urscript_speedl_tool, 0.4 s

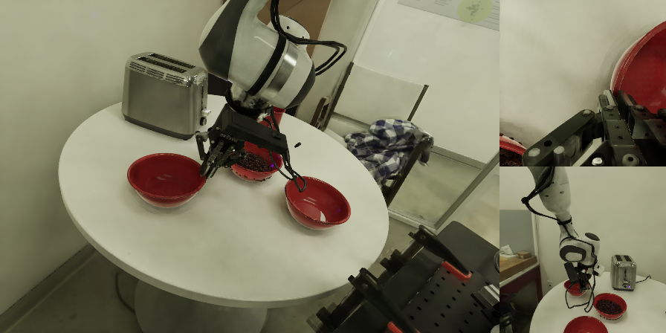R -14 370 498, -30 95 -12, -91 -32 -25, 8. Camera 433, 13 55 83, 97 -23 0

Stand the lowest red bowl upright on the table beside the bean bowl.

speedl(in_tool([0.001, 0.000, -0.001, 0.00, 0.01, 0.01]), a=5)
rq_move(254)
